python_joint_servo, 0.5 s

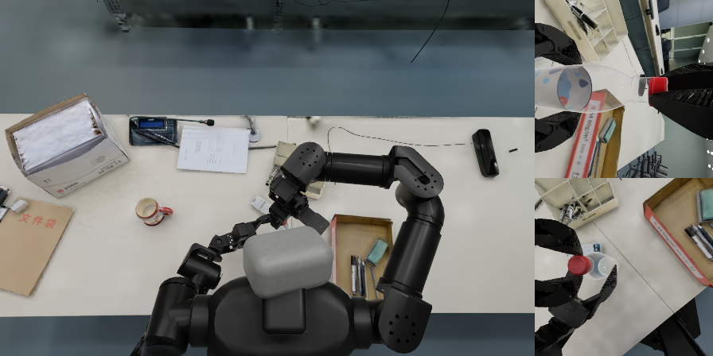R joints -103 -25 99 -108 6 -57 77, 296 -23 272, 0 0 -100, -76 65 0, 31. L joints 23 18 -15 -122 -3 11 -48, 303 -38 144, 33 -91 -26, -94 -34 0, 62. Camera 8 41 1311, 38 -1 -92, 1 -100 2
right.servo_j([-1.796, -0.441, 1.724, -1.889, 0.107, -0.992, 1.351])
right.gripper.move(0.031)
left.servo_j([0.399, 0.322, -0.261, -2.129, -0.050, 0.198, -0.841])
left.gripper.move(0.062)

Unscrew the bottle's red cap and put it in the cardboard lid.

right.servo_j([-1.854, -0.502, 1.721, -1.919, 0.045, -1.032, 1.369])
right.gripper.move(0.000)
left.servo_j([0.399, 0.322, -0.260, -2.129, -0.050, 0.198, -0.841])
left.gripper.move(0.021)
